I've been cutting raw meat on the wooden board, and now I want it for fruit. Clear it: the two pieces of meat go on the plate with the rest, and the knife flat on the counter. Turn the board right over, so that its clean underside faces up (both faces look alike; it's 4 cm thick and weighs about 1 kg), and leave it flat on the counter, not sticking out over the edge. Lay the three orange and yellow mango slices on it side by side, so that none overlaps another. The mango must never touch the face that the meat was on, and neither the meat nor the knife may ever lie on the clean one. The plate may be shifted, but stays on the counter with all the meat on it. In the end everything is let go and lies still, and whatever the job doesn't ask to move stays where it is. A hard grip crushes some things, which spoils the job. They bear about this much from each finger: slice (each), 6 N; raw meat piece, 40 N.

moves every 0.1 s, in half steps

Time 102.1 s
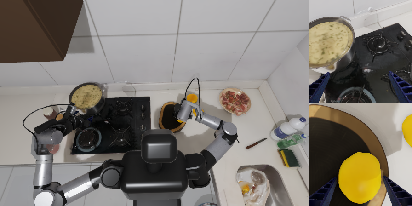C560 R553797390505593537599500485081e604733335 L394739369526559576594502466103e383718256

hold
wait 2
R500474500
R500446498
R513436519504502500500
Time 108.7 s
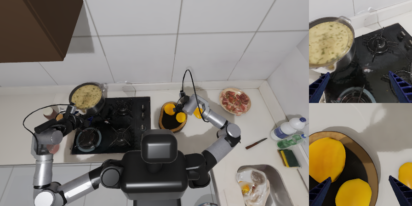C560 R557787403490589544597499524100e608730331 L394739369526559576594502466103e383718256

R627514488492480497500
R629514488492482497500
R627514488492482499500e535494445
R627514488492482497500e526500456
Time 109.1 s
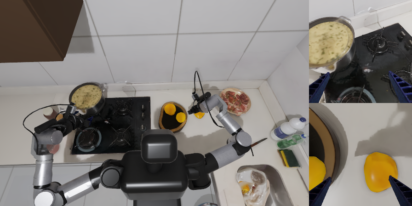C560 R582790400484592537591499540100e617726319 L394739369526559576594502466103e383718256

R601512490494488500500
R577506494496492500500
R538502497
R516500499
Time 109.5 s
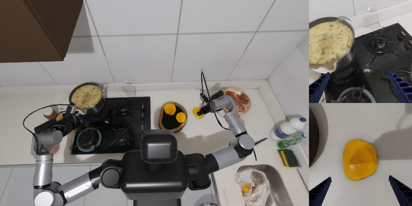C560 R595792399483593533589500546100e619726316 L394739369526559576594502466103e383718256

hold
hold
R497522510500498500500
R495546518500494500500
R490558519500492500500
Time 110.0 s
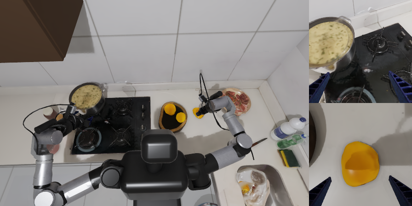C560 R594797402482593533588500548100e618730318 L394739369526559576594502466103e383718256

R492556519500494500500
R493548515
R493540513
R497520508500500498495
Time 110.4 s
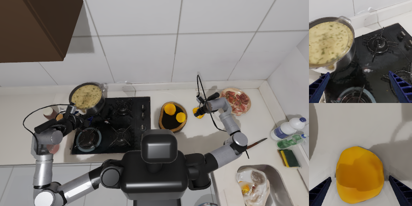C560 R592806404481593532587501550099e616735321 L394739369526559576594502466103e383718256

R500508502500500498495
R502500502500500500495
R500500502500500500495
R500500500500500500495
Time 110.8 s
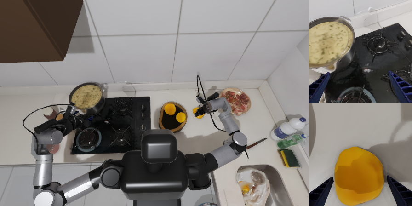C560 R592806405481593533587500550093e616735321 L394739369526559576594502466103e383718256

R498502500500500500495
R500502500500500500495
R500500500500500500495
R500500500500500500495
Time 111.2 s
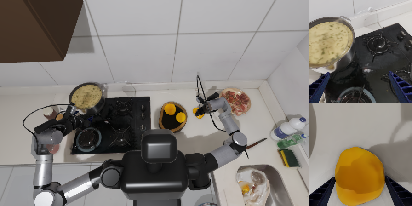C560 R592806405481593533587500550086e616735321 L394739369526559576594502466103e383718256

R500500500500500500495
R500500500500500500495
R500500500500500500495
R500470500500500500495
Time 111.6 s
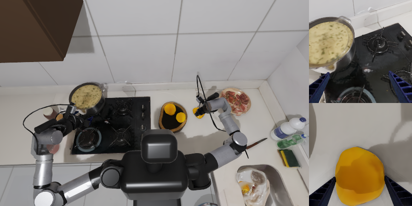C560 R592806405481593533587500550084e616735321 L394739369526559576594502466103e383718256

R500440500500500500509
R490404501
R478392496
R439422481
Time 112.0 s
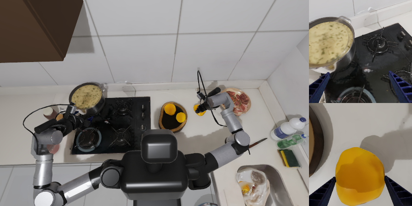C560 R589790403481593532587501549084e616728321 L394739369526559576594502466103e383718256

R404456466
R381484452
R380492450
R376498448e480528530
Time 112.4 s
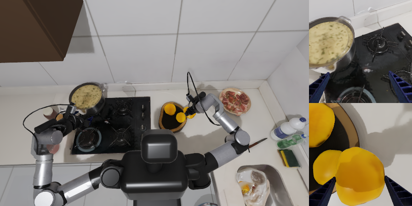C560 R566786394482593532588501548084e614728324 L394739369526559576594502466103e383718256

R374498448500498498500e469534542
R372494450
R374494450
R380498450
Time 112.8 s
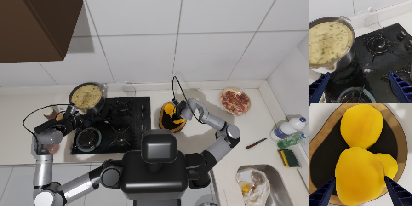C560 R544786385482593532588500547084e607733333 L394739369526559576594502466103e383718256

R383500453
R420524468
R455544482
R487552493e498510500
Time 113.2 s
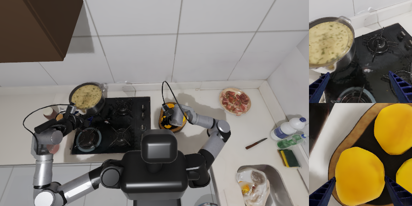C560 R526792378482593532587500549084e597738341 L394739369526559576594502466103e383718256

R494546496e506504494
R504524500502502500514
R502508498500502500509
hold
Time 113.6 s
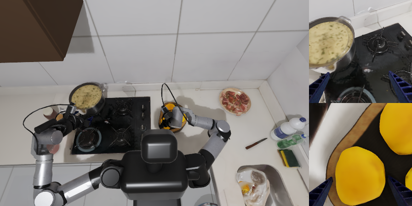C560 R526797377482593533588500548094e597738340 L394739369526559576594502466103e383718256

hold
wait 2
R502476500
R504454500
R518422503
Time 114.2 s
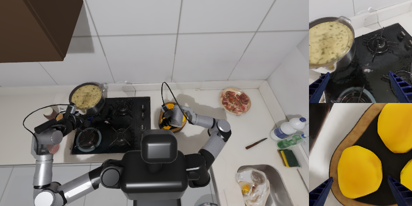C560 R527791377482593531588500548094e598735340 L394739369526559576594502466103e383718256

R532406501
R542402501
R544408500e534430471
R536428501e530436472
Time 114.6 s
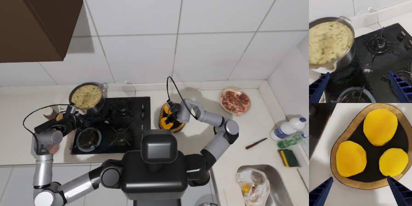C560 R535773376482593532588500548094e603724337 L394739369526559576594502466103e383718256

R526446502
R512476499
R504490502
hold
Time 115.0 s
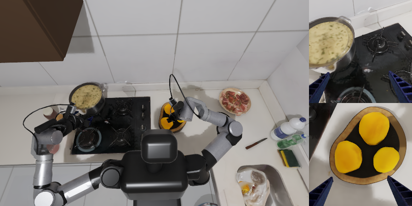C560 R537768376482593532588500548094e605719335 L394739369526559576594502466103e383718256

hold
hold
hold
hold
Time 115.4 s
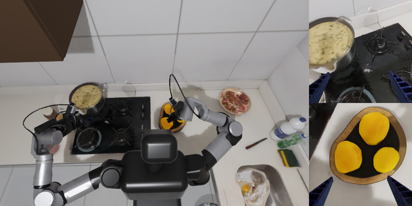C560 R537768376482593532588500548094e605719335 L394739369526559576594502466103e383718256

hold
hold
hold
hold
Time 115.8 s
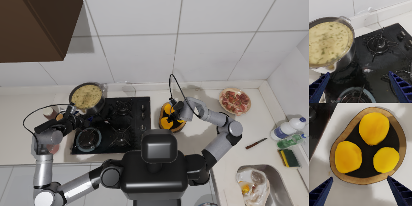C560 R537768376482593533588500548094e605719335 L394739369526559576594502466103e383718256

hold
hold
hold
hold
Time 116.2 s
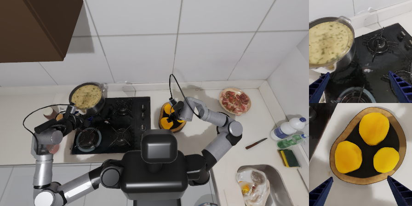C560 R537768376482593533588500548094e605719335 L394739369526559576594502466103e383718256

done
